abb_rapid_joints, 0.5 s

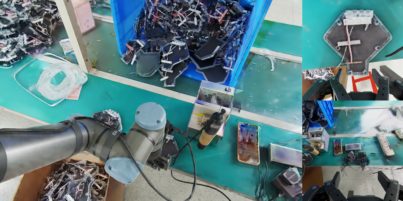R joints -72 -54 -111 -78 83 15, 373 -363 420, 49 0 -87, 1 -100 0, 88. L joints -97 -102 -128 -42 91 0, 417 123 16, 0 0 -100, -12 -99 0, 73. Camera 157 10 768, 55 22 -80, 36 -93 -1
T_ROB_R: MoveAbsJ [-72.4,-53.7,-111.3,-78.1,82.8,14.7], vmax, fine, tool0;
T_ROB_R: g_MoveTo 87.6;
T_ROB_L: MoveAbsJ [-96.8,-101.6,-127.9,-41.9,90.8,0.0], vmax, fine, tool0;
T_ROB_L: g_MoveTo 73.2;

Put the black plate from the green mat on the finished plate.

T_ROB_L: MoveAbsJ [-96.8,-102.7,-128.3,-40.5,90.8,0.0], vmax, fine, tool0;
T_ROB_L: g_MoveTo 35.3;
